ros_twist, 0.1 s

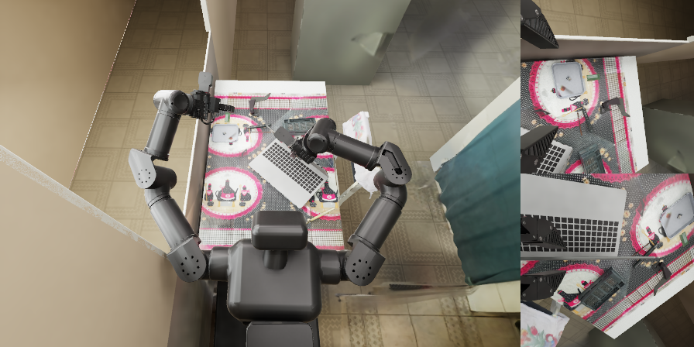R 538 -125 239, 53 -3 -85, 66 -62 43, 35. L 673 232 346, 56 -10 -83, -17 -99 0, 108. Camera -130 46 1295, 45 0 -89, 1 -100 1

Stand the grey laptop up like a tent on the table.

right_twist: {linear: {x: 0.000, y: 0.002, z: -0.020}, angular: {x: 0.00, y: 0.00, z: 0.00}}
right_gripper: {position: 0.038}
left_twist: {linear: {x: 0.000, y: 0.000, z: 0.000}, angular: {x: 0.00, y: 0.00, z: 0.00}}
left_gripper: {position: 0.108}
